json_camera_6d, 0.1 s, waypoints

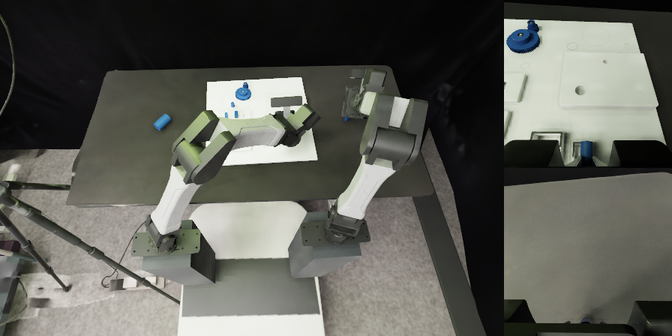R 351 -193 990, 8 -25 96, 99 10 -6, 34. L 108 -115 954, -2 -37 93, 100 -7 -1, 11. Camera 830, -1 -46 -89
{"right": {"position": [0.351, -0.193, 0.990], "rotation": [0.084, -0.962, -0.258, 0.993, 0.102, -0.058], "gripper": 0.034}, "left": {"position": [0.108, -0.115, 0.954], "rotation": [-0.069, -0.926, -0.371, 0.997, -0.071, -0.009], "gripper": 0.011}}

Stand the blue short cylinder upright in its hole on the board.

{"right": {"position": [0.352, -0.193, 0.988], "rotation": [0.085, -0.963, -0.254, 0.993, 0.104, -0.061], "gripper": 0.034}, "left": {"position": [0.103, -0.110, 0.958], "rotation": [-0.047, -0.934, -0.355, 0.998, -0.055, 0.014], "gripper": 0.000}}
